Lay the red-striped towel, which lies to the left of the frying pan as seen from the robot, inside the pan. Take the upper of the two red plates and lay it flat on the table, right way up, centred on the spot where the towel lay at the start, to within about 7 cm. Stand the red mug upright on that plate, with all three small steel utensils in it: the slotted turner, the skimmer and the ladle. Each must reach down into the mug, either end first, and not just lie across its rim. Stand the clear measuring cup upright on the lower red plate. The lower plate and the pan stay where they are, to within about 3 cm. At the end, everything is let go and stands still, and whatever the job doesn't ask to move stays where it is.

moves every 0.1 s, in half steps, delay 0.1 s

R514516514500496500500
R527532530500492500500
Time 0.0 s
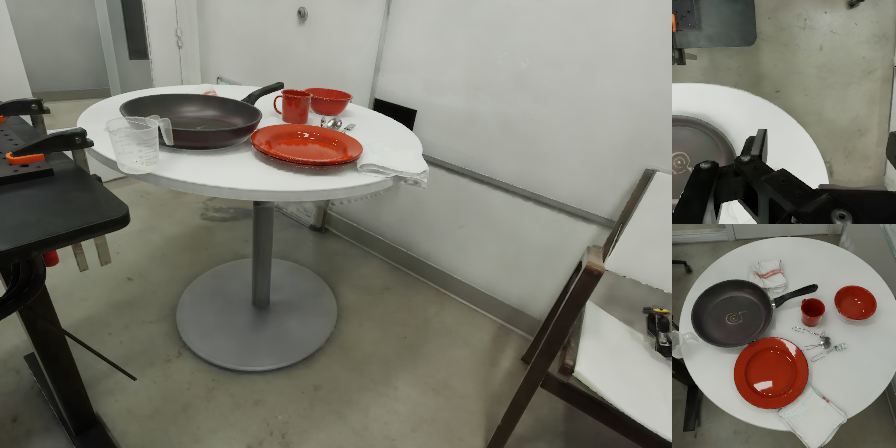C530 R349460460472595513430471566088e334396338

R555562557504474499500
R579584582508458497500
R600604599509440496500
R607612609512428497500
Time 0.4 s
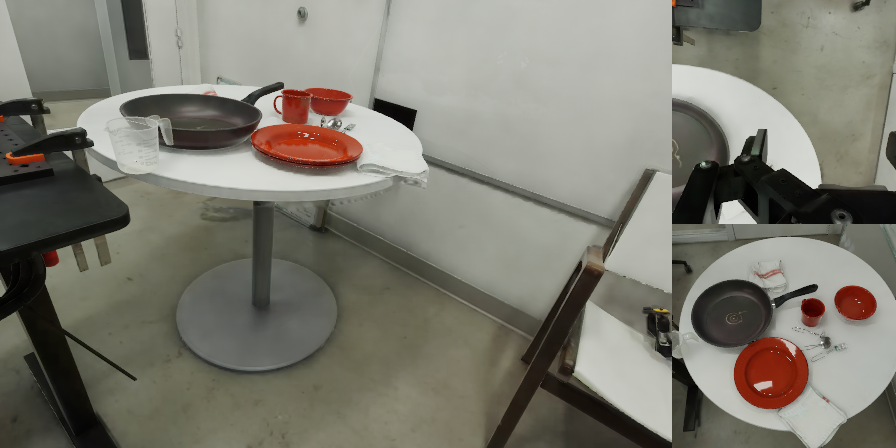C530 R355467467471595512423469556088e338393345

R607614619517422496500
R604612625520422494500
R601612628521418488500
R598612627520416484500
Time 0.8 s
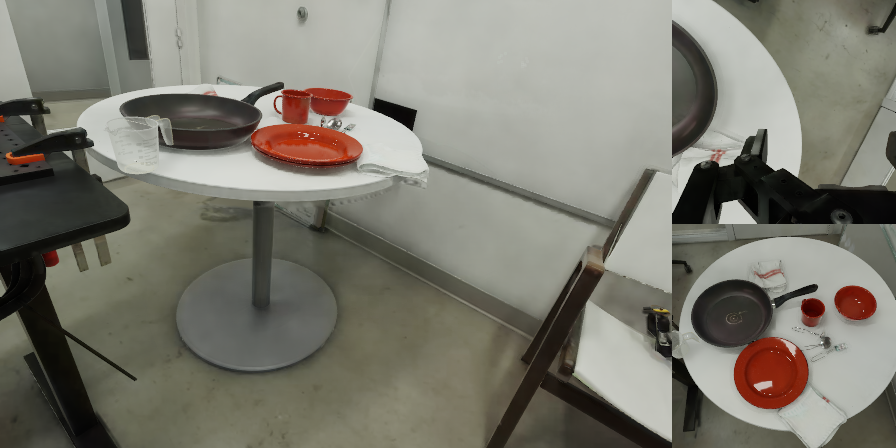C530 R370485480469595509408468522088e350388366

R596612628517414479500
R597612630514412478500
R597614630513412477500
R598618631510412476500
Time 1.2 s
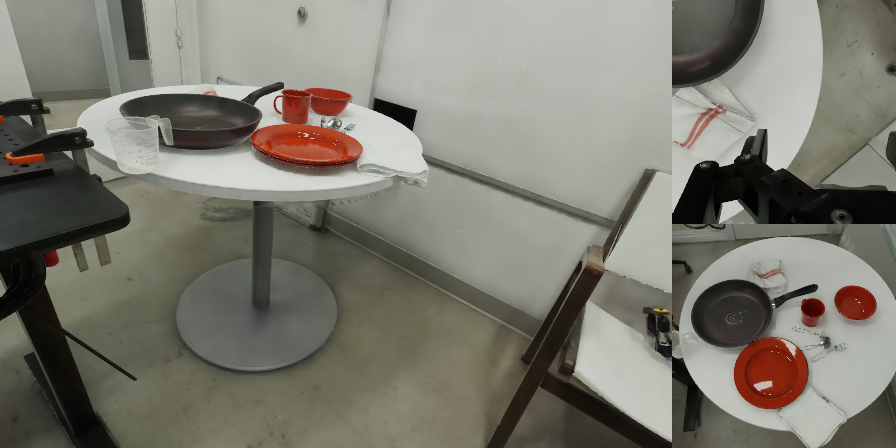C530 R383501495475597505405476480088e361390389

R599622629510416476500
R599624629508420476500
R596624624508428476500
R593622620506432477500
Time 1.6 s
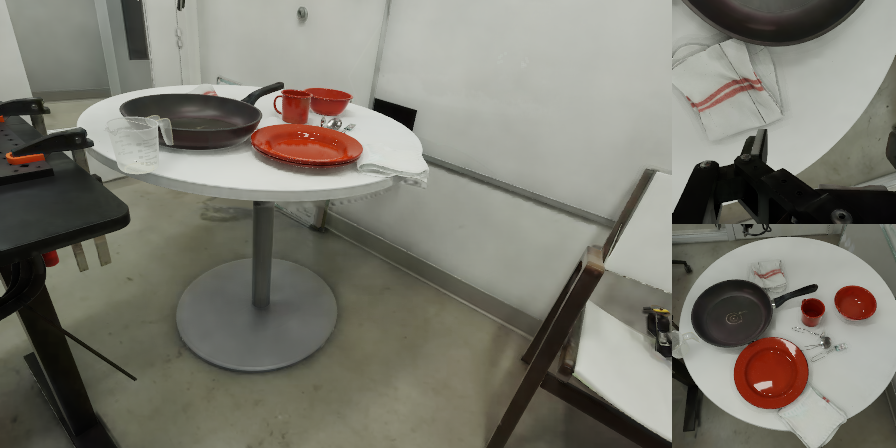C530 R397522512486599500422489439088e371402411

R585612609505442479500
R577604600504450481500
R564590585504460485500
R554578572504468485500
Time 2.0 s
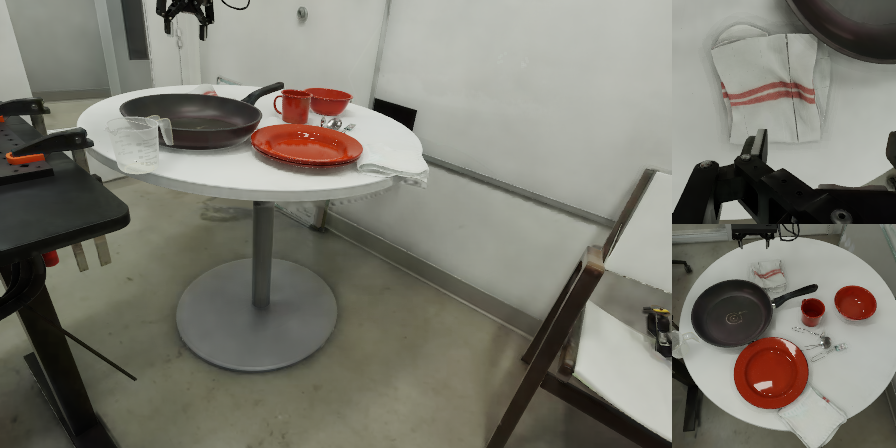C530 R406537522494600498437495422088e377413424

R541558557505478489500
R532544544503484491500
R522522533503490493500
R520508525504492495500
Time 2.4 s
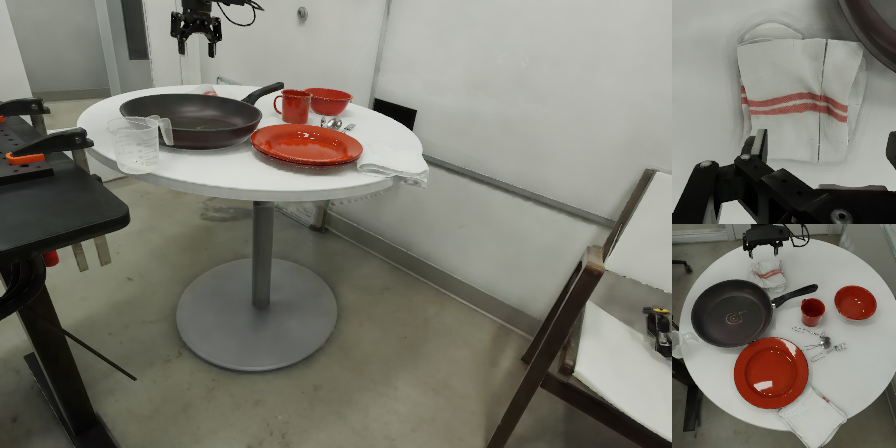C530 R410547528497600498445497417088e379422431

R517498522504494495500
R515494519504494495500
R513494515504496495500
R513496513504496495500
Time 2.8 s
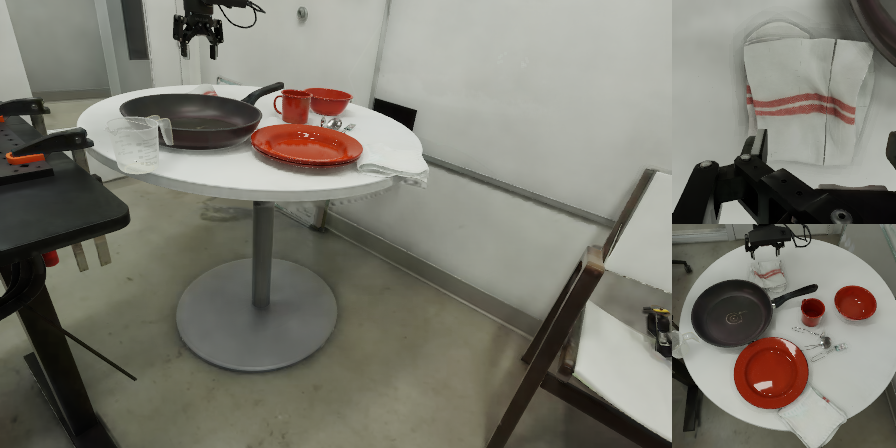C530 R411548529498600498446498416088e380423432

R511498512502496496500
R508500509
R503502505
hold
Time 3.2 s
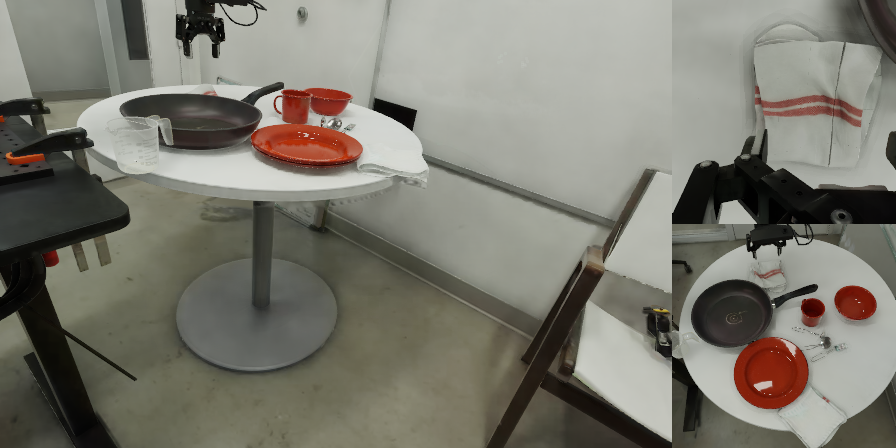C530 R412547531500600499447499415088e379424432

hold
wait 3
R497520502
R494544506
R491574508
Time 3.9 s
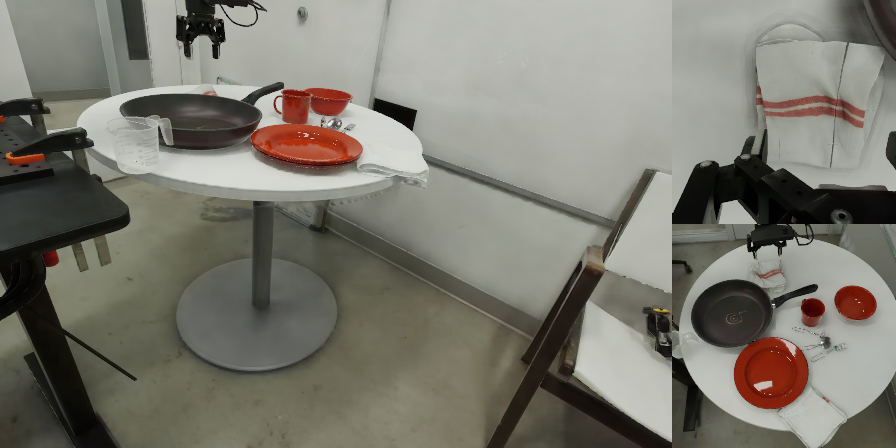C530 R412549531500600500448500415088e380426433

R491596511
R494606509
R498608508
R501594509
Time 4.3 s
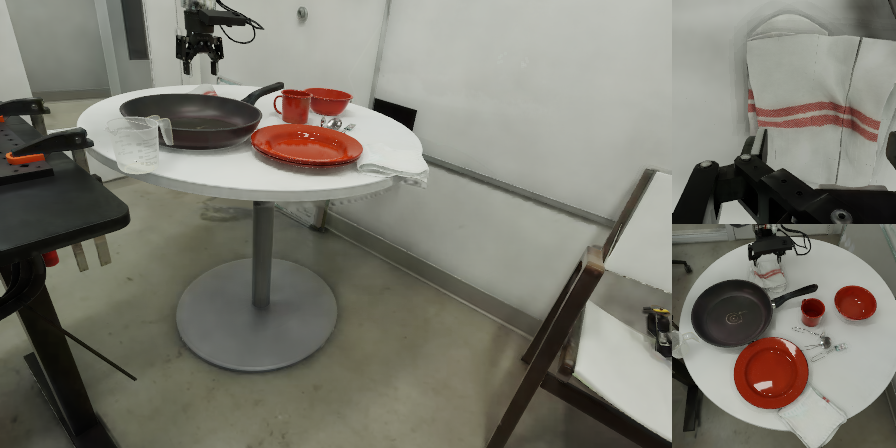C530 R410561531500600499448499414088e380431436

R504580509
R502558511
R502542511
R499528503
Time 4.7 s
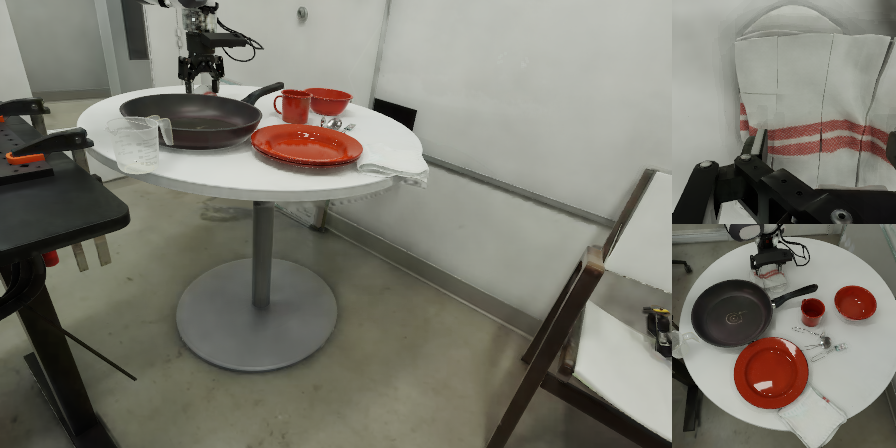C530 R411572532500600500449500414088e382439440

R498526497
R497522495
R496520493
R494520492
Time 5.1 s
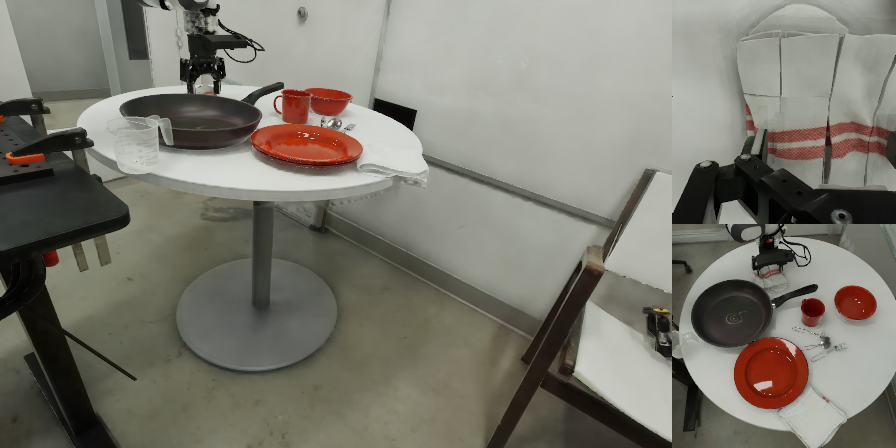C530 R411573533500600501449501414088e382440440

R494520492
R494518492
R494514492
R495514489
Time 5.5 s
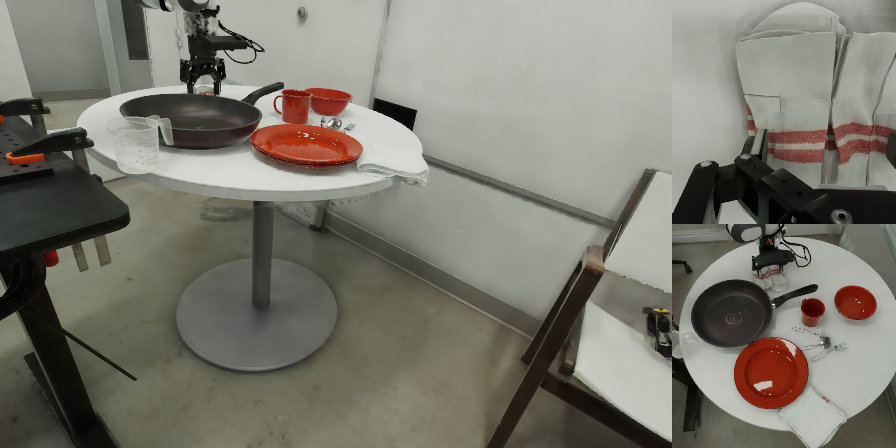C530 R411574534500600501448501414088e382441441

R495514489
R495514489
R495514489
R495514489
R495514489
R495514489
R495514489
R495514489
R495514489498502501460
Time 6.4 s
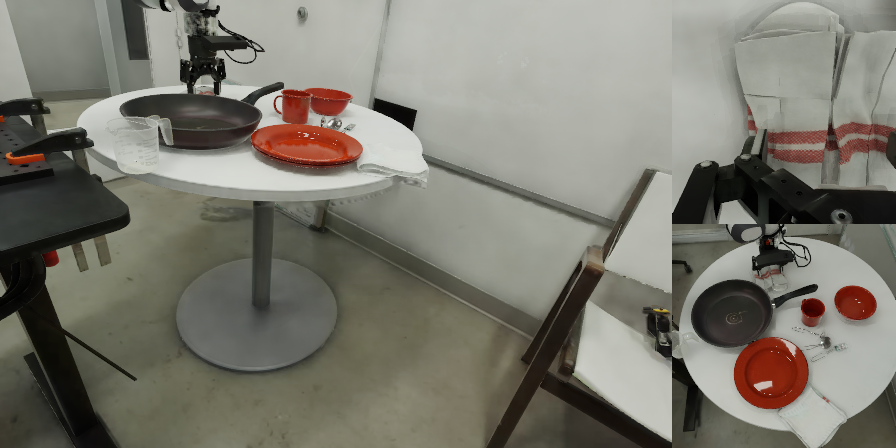C530 R411574534500600501448501415088e382441441

R495514489498502501460
R494514487498502501460
R488520479494502502460
R485526471492502503460
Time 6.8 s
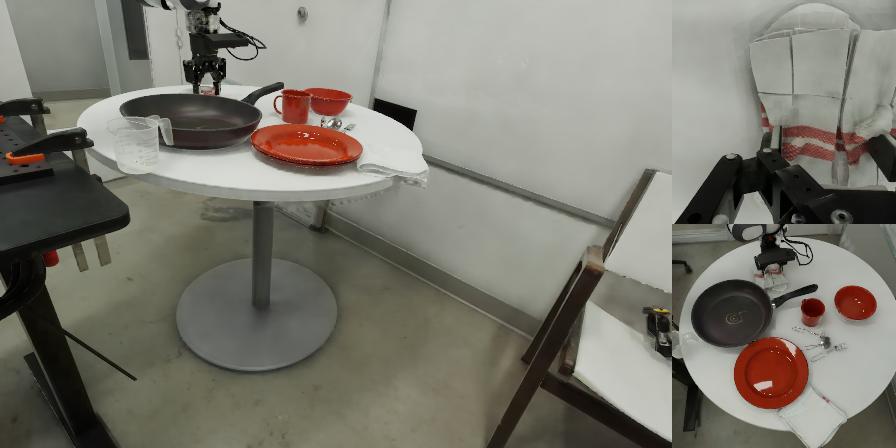C530 R412572537501600504448504415058e382441441

R485530467492502503460
R486536461491502504460
R484538458491502504463
R485538460491502504468
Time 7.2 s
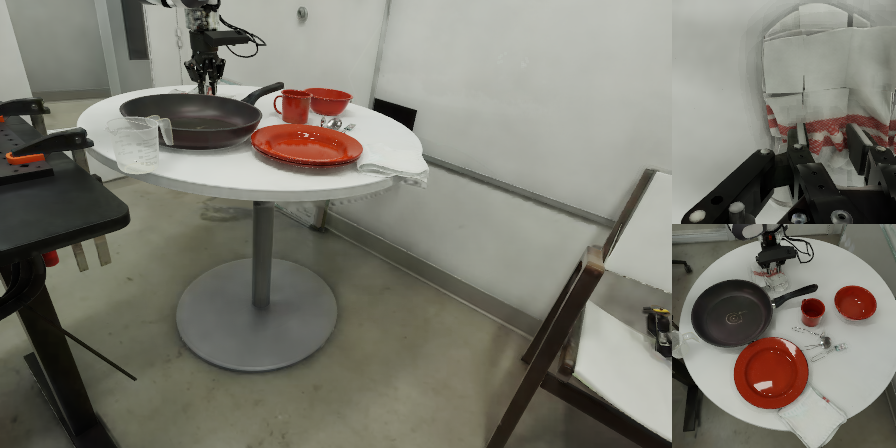C530 R412571537502600504448504415033e382441441

R486538461491502504468
R486538461491502504468
R486538461491502504490
R486538461491502504490
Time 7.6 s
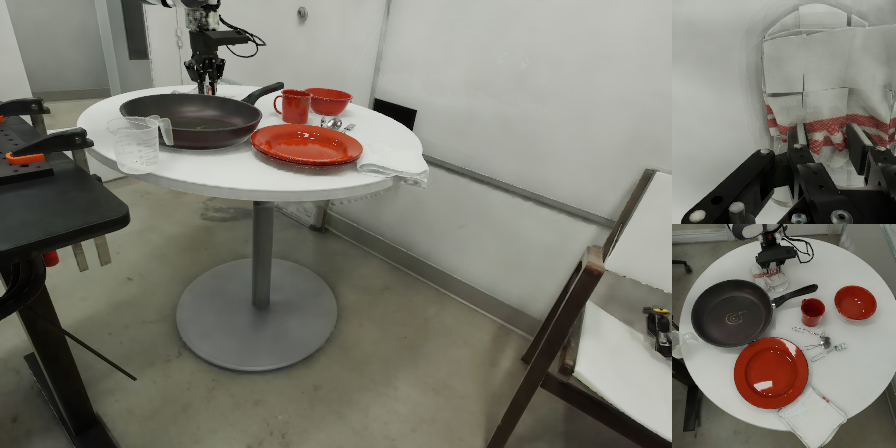C530 R412571537502600504448504415033e382440440

R486538461491502504490
R486538461491502504490
R486512461491502504490
R486484461491502504490
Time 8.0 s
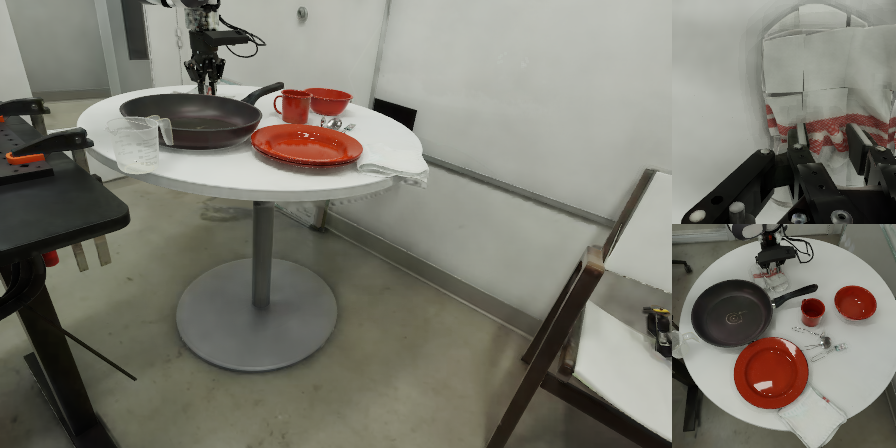C530 R412571537502600504448504415033e382440440

R486434461491502504490
R487384463491504504490
R491342455493504504490
R494316448495502503471
